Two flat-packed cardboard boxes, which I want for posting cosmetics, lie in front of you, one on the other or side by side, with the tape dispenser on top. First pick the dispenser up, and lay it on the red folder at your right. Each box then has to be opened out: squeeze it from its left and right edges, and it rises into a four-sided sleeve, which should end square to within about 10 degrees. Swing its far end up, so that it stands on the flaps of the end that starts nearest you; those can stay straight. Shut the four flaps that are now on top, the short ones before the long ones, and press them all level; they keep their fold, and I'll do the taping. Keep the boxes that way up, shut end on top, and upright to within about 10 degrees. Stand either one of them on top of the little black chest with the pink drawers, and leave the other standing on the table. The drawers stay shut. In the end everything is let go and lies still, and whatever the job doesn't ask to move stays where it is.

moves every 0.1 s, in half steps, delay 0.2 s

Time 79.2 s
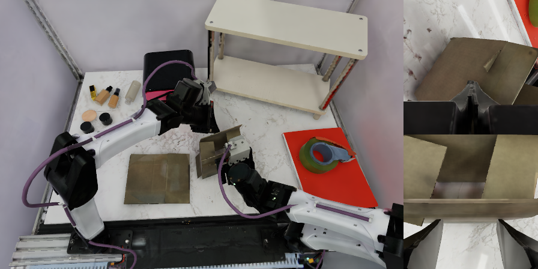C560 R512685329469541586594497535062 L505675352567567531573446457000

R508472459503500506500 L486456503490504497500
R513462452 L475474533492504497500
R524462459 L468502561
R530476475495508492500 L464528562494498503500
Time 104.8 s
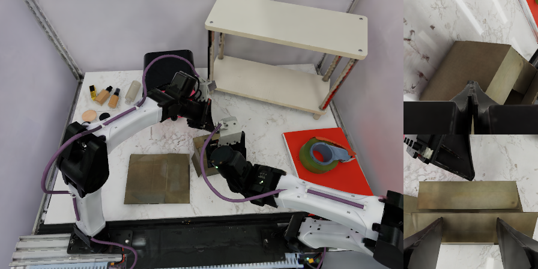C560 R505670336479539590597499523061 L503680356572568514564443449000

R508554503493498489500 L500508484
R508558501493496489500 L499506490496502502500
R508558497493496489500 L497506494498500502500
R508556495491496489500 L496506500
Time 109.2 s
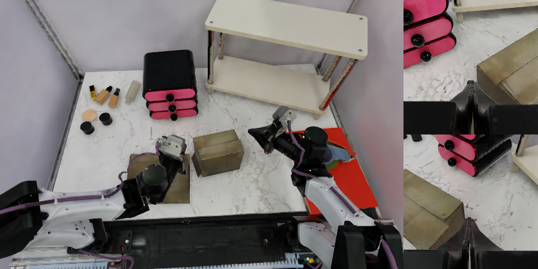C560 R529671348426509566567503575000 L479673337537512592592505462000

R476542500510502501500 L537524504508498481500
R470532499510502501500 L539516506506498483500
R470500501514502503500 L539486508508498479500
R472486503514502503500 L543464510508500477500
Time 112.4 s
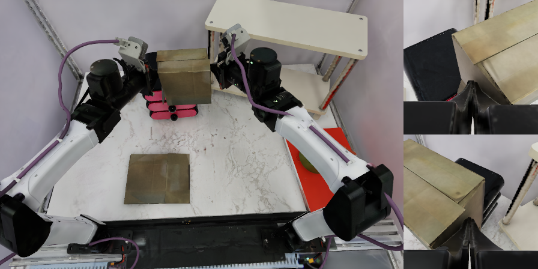C560 R498627379436509577577499564000 L461632378548514587588499452000

R436490541497494506500 L502450536513524493500
R436496539497492506500 L502452538513524493500
R436488541499494508500 L500446542516522494500
R425480556501492508500 L491442555518522494500
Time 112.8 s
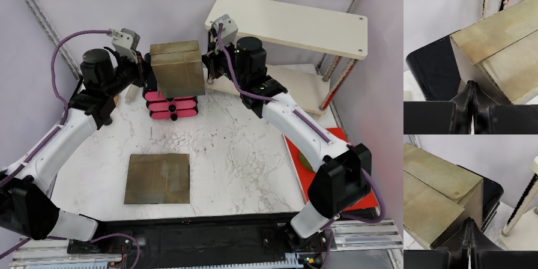C560 R492628388437510577578499563000 L455634387549516586587498450000

R434488539499492508500 L504446538518522494500
R431498537497492506500 L502454538516522494500
R431500537497492506500 L498454542516522494500
R428492543499492506500 L497448549518520494500
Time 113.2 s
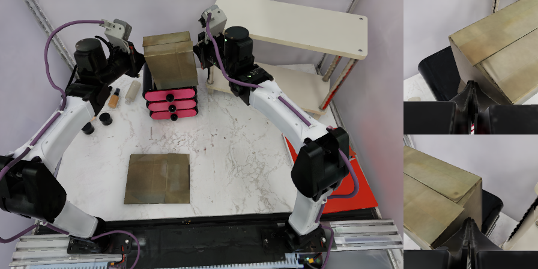C560 R485628398438508578578498563000 L448634397550516585587497450000

R431506535497492506500 L498460542518520494500
R438524522494492505500 L505474530518518496500
R456534506494494505500 L514480515518518496500
R466536497496494504500 L521482506520516498500
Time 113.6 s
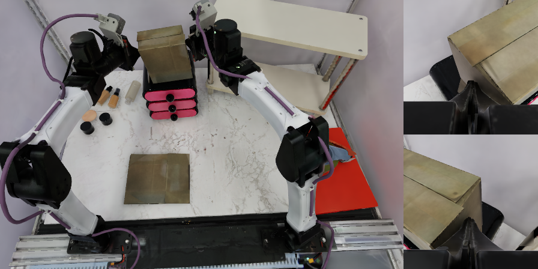C560 R479629408438507578578498562000 L443636405550516585586496450000

R473528491499494506500 L522480498520516498500
R475528490499496506500 L521488494518514498500
R481518490501496506500 L516486494516514496500
R487506491501496508500 L510480495514512497500
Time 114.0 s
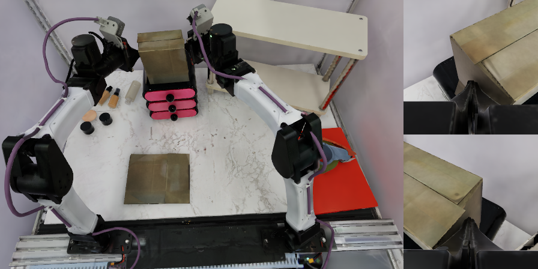C560 R478635410439510578579499562000 L441640408551514585586497449000

R501502492501496506500 L495478494512510499500
R511498493499496506500 L489480495510508499500
R516492494 L483480496510506499500
R521480494501498506500 L478480496508504499500
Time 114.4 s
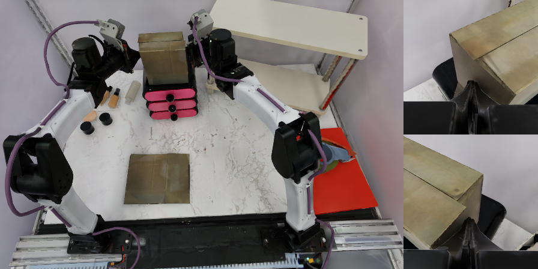C560 R479639410439510579579499561000 L441640408552512584585498447000

R526470495505500508500 L476478498508502499500
R530466497505502508500 L476476498508502501500
R532460497507504507500 L478476498508502501500
R532448497507502507500 L480476498508502501500
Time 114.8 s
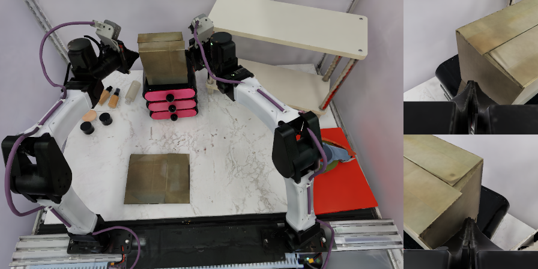C560 R479643410438513577578499563000 L439641408553511584585498447000

R532444495509502509500 L478476498508502501500
R525444493509502509500 L484476498508502501500
R519450492509502507500 L488478497508502501500
R513452491507500507500 L494478497508502501500
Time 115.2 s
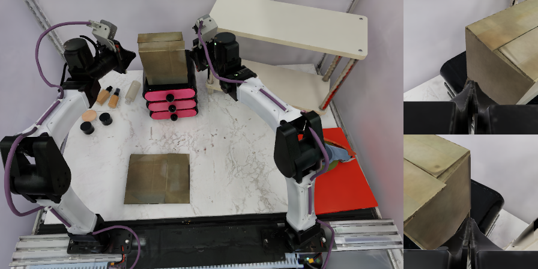C560 R483644411439513578579500562000 L436640408553511584585498447000

R511454491507500507500 L496478496508502501500
R511454491507500507500 L496478496508502501500
R511454491507500507500 L496478496508502501500
R509456491507500507500 L496478496508502501500
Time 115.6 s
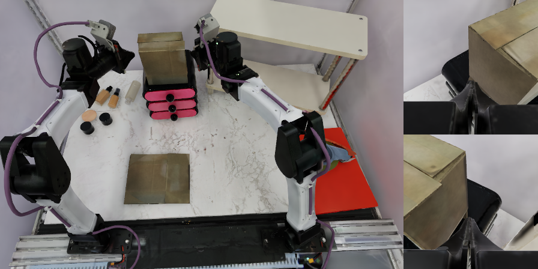C560 R483643411439513578579500561000 L435640408553511584585498447000

R508468495505500506500 L496478496508500499500
R504486500 L498482496
R500506502 L500484496
R498514502 L500488496
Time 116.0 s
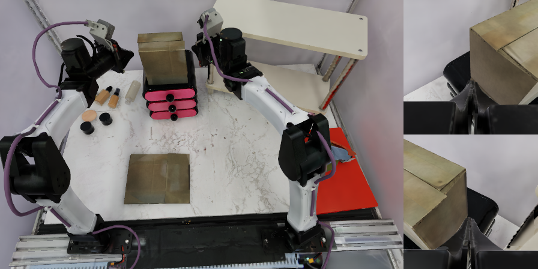C560 R485636410439508579579500561000 L435640408553510584585499447000

R498516502 L500488496
R498514502 L500494496
R498514502
R498514502
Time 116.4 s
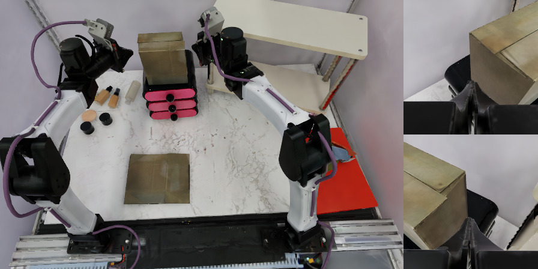C560 R485636409439507579579500561000 L435638408553508584585501447000

R498514502 L500506500
R498512502 L500504502
R498512502 L500504502
R498512502
R498512502
R498512502
R498510502 L500504502
R498510502
R498510502
R498508502
R500506500
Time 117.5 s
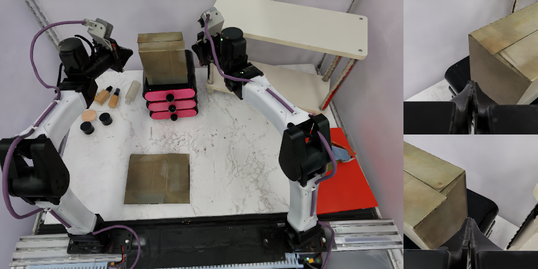C560 R485636410439507579579500561000 L435637407553507584585501447000

R500500500
hold
hold
R509492471 L493500471
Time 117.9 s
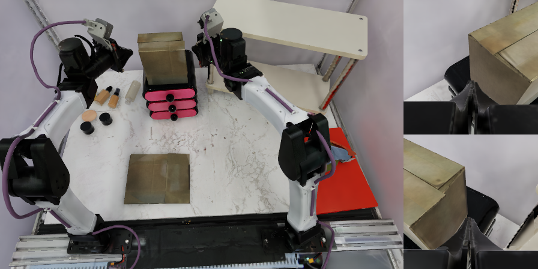C560 R485637410439509579579500561000 L435637407553507584585500447000

R520488442 L486494441
R527484405 L482494403
R530444382511502505500 L482474381
R527410367519502510500 L490470364506502501500
R516404358523502512500 L498480360504504502500
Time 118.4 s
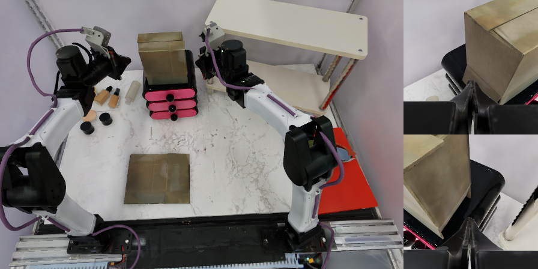C560 R488648402439519577579503561000 L432640399552510585585499448000

R511434364515506509500 L498510363492504503500
R510468374502510504500 L495536372482502502500
R506514397481520496500 L491574390462498504500
R505554411463528490500 L486608403444494506500
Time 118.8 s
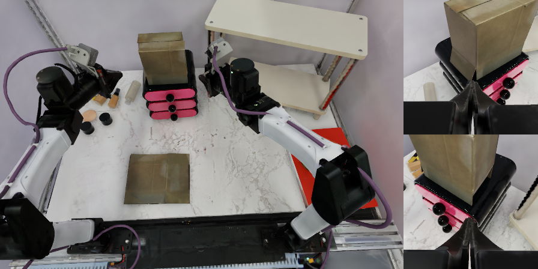C560 R490641379438515577578501563000 L431634378552507585585501448000

R504590419446534481500 L484636415429492509500
R508618423435540474500 L478658418419488512500
R512624422429542471500 L474670416415486514500
R513618426429544471500 L471666410413486515500
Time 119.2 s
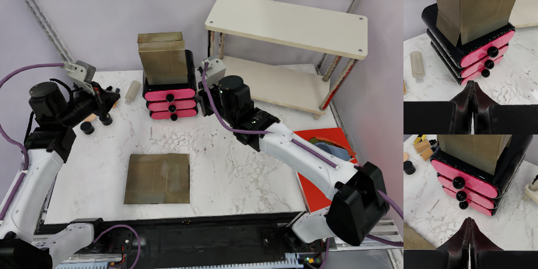C560 R487649364444531577582506557000 L430643363550524583587491451000

R511616427431546471500 L470660404415486514500
R514620422431546469500 L472658402415486514500
R514620416431544469500 L472658400413488515500
R512616414431544469500 L472656398413488515500
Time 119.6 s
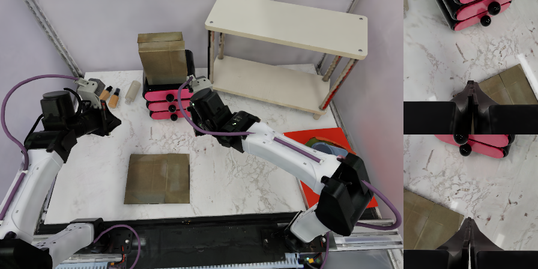C560 R486668353463564567591510541000 L427663352542556571591478464000

R511610412431544469500 L473652394413488513500
R509606411433542469500 L473646392415488513500
R507606405431540469500 L473640390417486510500
R504604399429538471500 L473634392417484510500
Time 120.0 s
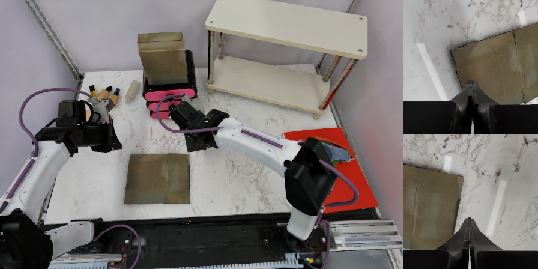C560 R485687342485588545598506520000 L423683341534582546594472479000

R504566421448528479500 L480592418439488508500
R507526445469520487500 L488552443462494506500
R507490467485510495500 L495516466482498504500
R500476484496506498500 L497506474490500501500
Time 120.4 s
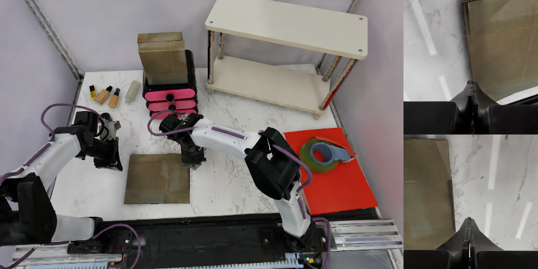C560 R485704331504599517600496504000 L420701329528594518596472495000

R499476490 L497506474490500501500
R499478492 L500506476490500501500
R499482494 L500506478492500501500
R503488494 L498504484494500501500
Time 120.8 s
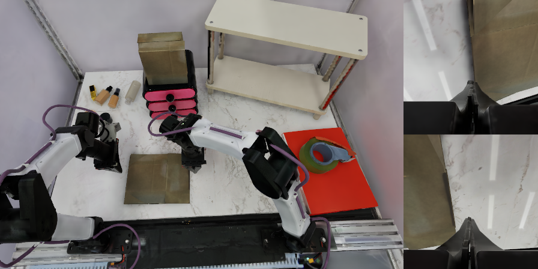C560 R484704329505599513600495501000 L419702328527595516596473496000

R504490498 L499502490
R502492502
R500492504
R498494504
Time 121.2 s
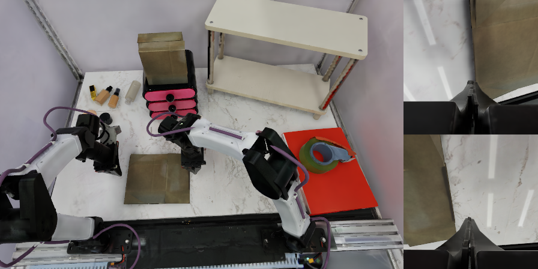C560 R485703328506599512600494501000 L419702326527596512596473497000

R498494504
R498494504
R498496504
R498498504
hold
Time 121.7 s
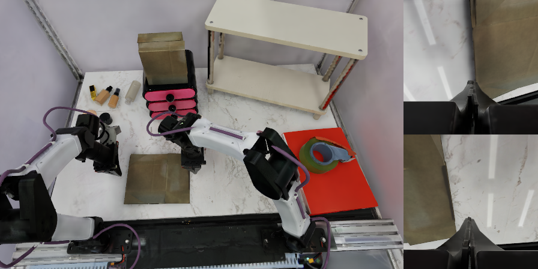C560 R485702328506599512600494501000 L419702326527596512596473497000

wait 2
R498520502 L500520500
R498540502 L498538500
R498556502 L496552498500498500500
R500572500500498498500 L496556504
R506576495497498494500 L497546512
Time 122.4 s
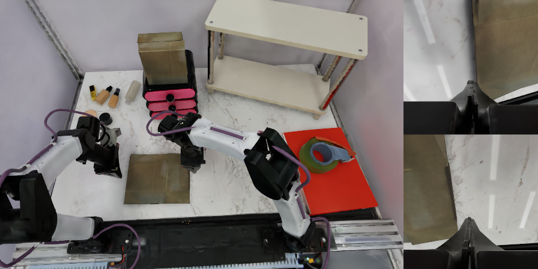C560 R484703328504599513600496501000 L419705324527596511596473498000

R506576495495498494500 L497536514
R508574495495498492500 L500526516
R511574493495498490500 L499522514
R517570488493498489500 L505518512
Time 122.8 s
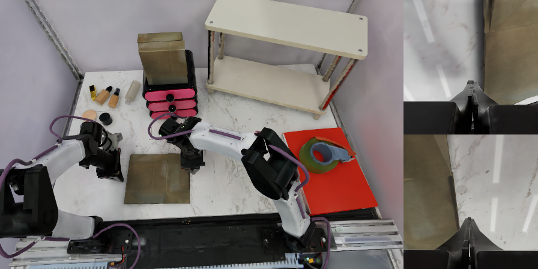C560 R483707329502599515600498501000 L419711323527596511596473499000

R519568488493498487500 L511516511
R519564486493498489500 L521512510500500498500
R519562486493498489500 L533512509
R515558486493498491500 L543510506500502496500
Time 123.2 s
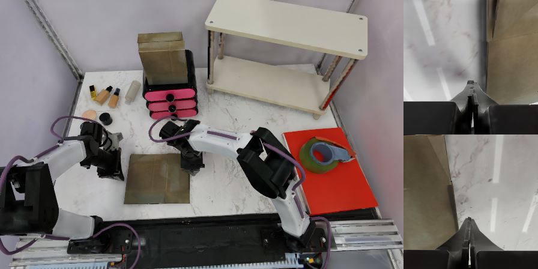C560 R483711329503599514600497501000 L419712325527596513596473499000

R509556487493498493500 L549508505499502494500
R501552488493498495500 L549504505499500492500
R497550488494498497500 L547502505499498490500
R489546489494498501500 L545500506499500488500
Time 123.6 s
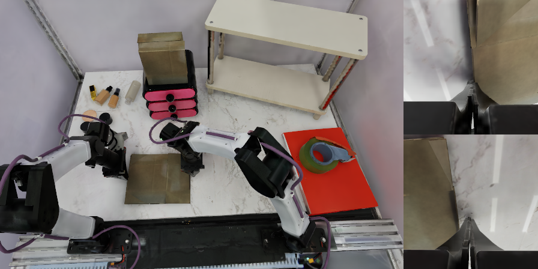C560 R483713329503599514600497500000 L424712325528595513596472498000

R481540490494498505500 L545496506499500486500
R467536491497498510500 L553490507500502482500
R455534494498498516500 L559484506500502480500
R441530496498498522500 L565476508500502478500
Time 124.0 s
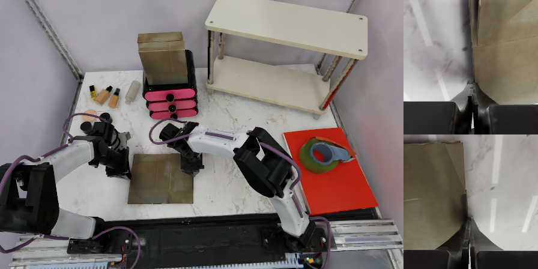C560 R483714329504599515600496501000 L426712325527595513596473499000

R426528499499498528500 L571468509502504478500
R414524501499498534500 L580458512501504474500
R400520502500498540500 L586450514503504470500
R388516505503498546500 L592446517503504466500
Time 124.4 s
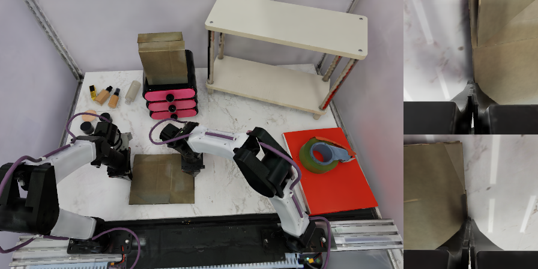C560 R484714329505599515600495501000 L427712325525596512597475500000

R378512506503500550500 L598444516504504463500
R372510507503500552500 L602444520504506461500
R366508507504500556500 L606444520506506459500
R372510507503500552500 L607444524506504461500
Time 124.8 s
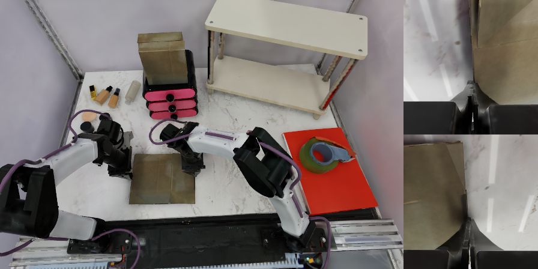C560 R484714329506599515600494501000 L427710325520597511598479500000

R378510506503500550500 L609446523506504463500
R404514506502500540500 L601446524507502473500
R424518504501500532500 L591452523508502479500
R434520503501500526500 L576460521507500485500
